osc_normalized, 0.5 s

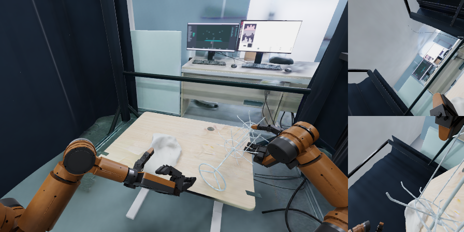R 785 -399 132, 71 67 22, -5 -27 96, 124, tips -94 -56 162, -160 -187 138, -136 -209 135, -38 -89 39, -19 -109 36. L 580 37 178, 95 -18 26, -15 -98 -13, 151, tips -93 46 167, -183 208 115, -160 232 111, -37 91 42, -18 109 36. Base. Camera 89 1 649, 87 0 -50, 0 -100 0

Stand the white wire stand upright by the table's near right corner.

[0.056, 0.085, 0.026, -0.127, 0.106, -0.028, -0.65, 0.000, 0.000, 0.000, 0.000, 0.000, 0.000, 0.000, 0.000, 0.000, 0.000, 0.000, 0.000, 0.000, 0.000, 0.000, 0.000, 0.000, 0.000, 0.000, 0.000, 0.000, -1.00, 0.000, 0.000, 0.000, 0.000, 0.000, 0.000, 0.000, 0.000, 0.000, 0.000, 0.000, 0.000, 0.000, 0.000, 0.000, 0.000, 0.000, 0.000]
